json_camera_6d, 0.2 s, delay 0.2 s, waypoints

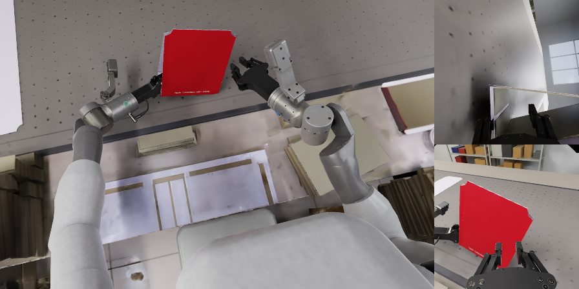R 53 -202 715, -60 -64 48, 79 -59 20, 23. L -151 -206 890, 68 -55 49, 35 -35 -87, 52. Camera 840, 0 -31 -95
{"right": {"position": [0.053, -0.202, 0.715], "rotation": [-0.155, -0.495, -0.855, 0.786, -0.586, 0.197], "gripper": 0.023}, "left": {"position": [-0.151, -0.206, 0.890], "rotation": [-0.651, -0.758, 0.046, 0.345, -0.350, -0.871], "gripper": 0.052}}

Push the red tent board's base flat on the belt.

{"right": {"position": [0.095, -0.182, 0.700], "rotation": [-0.165, -0.497, -0.852, 0.780, -0.595, 0.196], "gripper": 0.051}, "left": {"position": [-0.153, -0.203, 0.895], "rotation": [-0.651, -0.758, 0.044, 0.353, -0.353, -0.867], "gripper": 0.072}}
